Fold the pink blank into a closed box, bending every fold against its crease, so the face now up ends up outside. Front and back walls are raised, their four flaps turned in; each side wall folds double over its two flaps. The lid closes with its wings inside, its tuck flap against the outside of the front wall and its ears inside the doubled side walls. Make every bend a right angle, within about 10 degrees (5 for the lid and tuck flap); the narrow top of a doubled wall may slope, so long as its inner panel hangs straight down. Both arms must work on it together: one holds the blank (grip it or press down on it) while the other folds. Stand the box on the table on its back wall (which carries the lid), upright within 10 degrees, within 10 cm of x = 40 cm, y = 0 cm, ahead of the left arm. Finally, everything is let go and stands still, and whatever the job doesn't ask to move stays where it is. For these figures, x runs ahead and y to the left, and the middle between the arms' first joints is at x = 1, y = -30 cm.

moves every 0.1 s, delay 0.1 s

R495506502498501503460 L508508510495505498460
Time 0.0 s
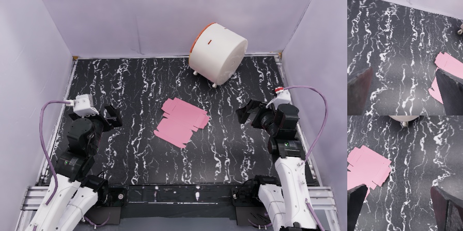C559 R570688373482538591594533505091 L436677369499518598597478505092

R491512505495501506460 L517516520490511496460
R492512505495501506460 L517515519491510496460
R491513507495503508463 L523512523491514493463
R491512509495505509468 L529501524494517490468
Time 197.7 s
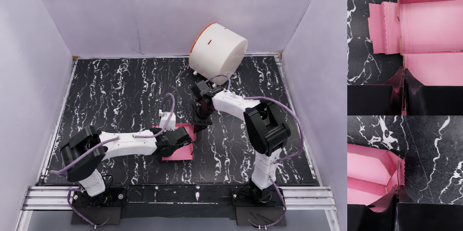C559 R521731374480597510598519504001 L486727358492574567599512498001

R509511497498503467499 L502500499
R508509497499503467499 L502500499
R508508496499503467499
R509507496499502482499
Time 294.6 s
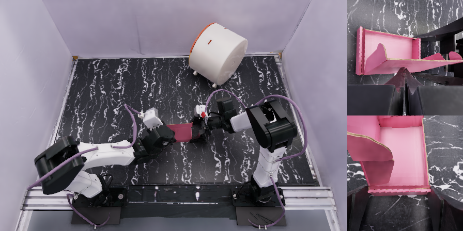C559 R514733374405531497497501600081 L496717367527551581583445507000

L510500508491510499500
L510500508493509499500
L509500508494508499500
L509500508496507499500
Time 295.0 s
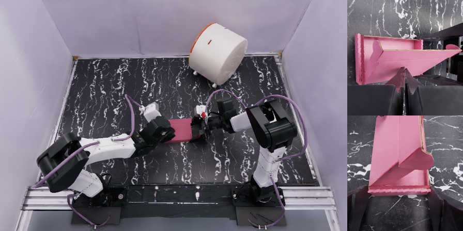C559 R514733373405530497497500600081 L497720370533559574584446506000

L509499508498505498500
L509495507500504498500
L510493508501503497500
L510491510502502497500
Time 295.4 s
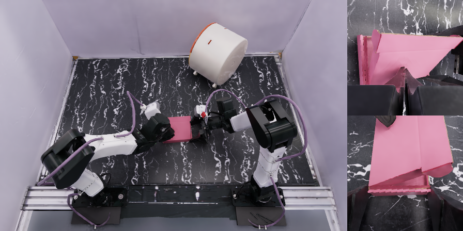C559 R514732374405530497497500600081 L496724371534563570585448506000

L510491511503501496500
L510491512503501496500
L510490513504501496500
L510489511504501496500
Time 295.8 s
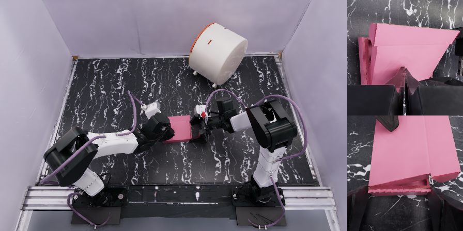C559 R514732374405530497497500600081 L496726372534563570585448506000

L510487510504501496500
L510486508504501496500
L510486507503501496500
L509486507503501496500
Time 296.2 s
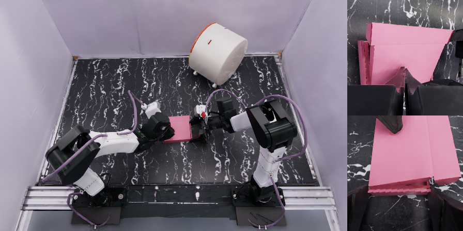C559 R514732374405530497497500600081 L496726373534563570585448506000

L509487507503501496500
L508487506503501497500
L506490505502501497500
L504494503
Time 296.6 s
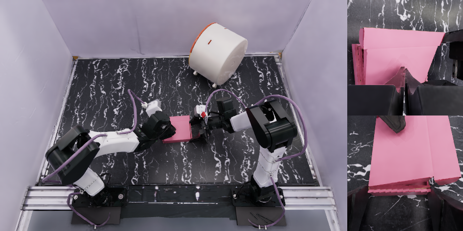C559 R514732374405530497497500600081 L498723375536560571584445504000

L501498501
hold
hold
hold
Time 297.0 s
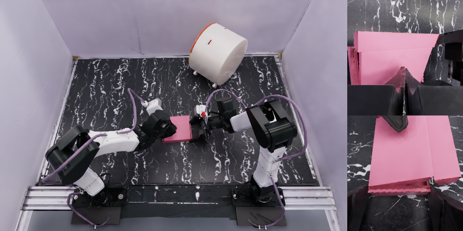C559 R514732374405530497497500600081 L499722375537560571583445503000

R502500500500500500510 L500500500500499501490
R504499500500500500510 L500500500
R511496500500500500509
R518494500 L499502499
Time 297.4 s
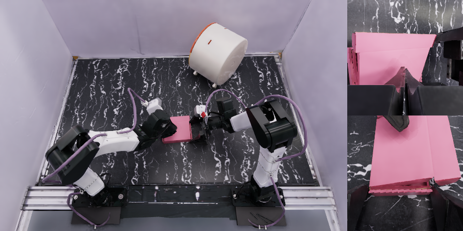C559 R514733373405531496496501600090 L499722375537559571583444503000

R521488504497498501500 L498505499
R520482506495495502500 L497506501
R514474506492495503500 L497509503
R511473500488496503500 L497510504
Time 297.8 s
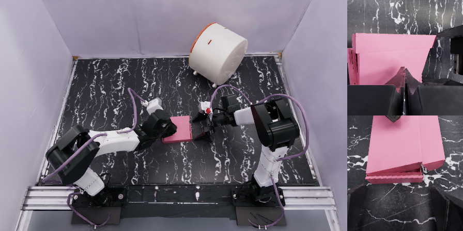C559 R519730378405530495496502600091 L499722375537560571583445503000

R507478492483497502500 L498511505
R502479490481498501500 L498511507
R496482492481499501500 L499510506
R492486492482500501500 L499510504
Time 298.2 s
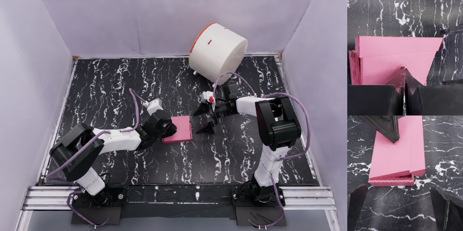C559 R520721380404528490493510599091 L499725377535561571584446505000

R485494491483500501500 L499509502
R480498492485501501500 L498510502
R475502493489500501500 L497510500
R476504495493500501500 L497510498
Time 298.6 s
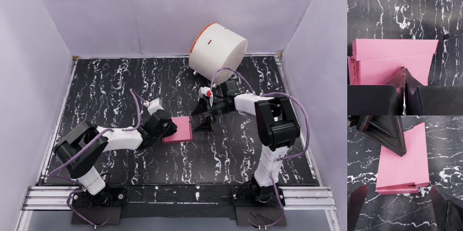C559 R516718380404526488493521598091 L499727378535560572583445504000

R481508494494501500500 L497510496
R489510495495501499500 L497509496
R491512495495502499500 L496510495
R493513497496502498500 L496510495
